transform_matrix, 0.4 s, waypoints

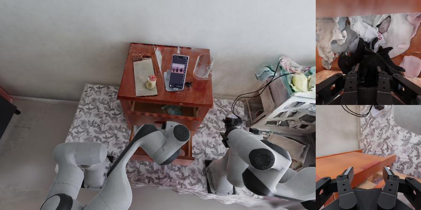R 131 -300 341, 62 -1 -79, -79 4 -62, 55. L 78 -13 181, 12 18 -98, -6 -98 -18, 28. Camera -192 24 1133, 48 0 -88, 4 -100 2
right matrix: -0.040 -0.785 0.618 0.131 -0.999 0.043 -0.010 -0.300 -0.018 -0.618 -0.786 0.341; gripper: 0.055
left matrix: 0.990 -0.060 0.124 0.078 -0.082 -0.981 0.175 -0.013 0.111 -0.184 -0.977 0.181; gripper: 0.028

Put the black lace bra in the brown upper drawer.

right matrix: -0.039 -0.785 0.618 0.130 -0.999 0.043 -0.009 -0.300 -0.020 -0.618 -0.786 0.341
left matrix: 0.995 -0.051 0.087 0.067 -0.062 -0.991 0.119 -0.025 0.080 -0.124 -0.989 0.189; gripper: 0.000
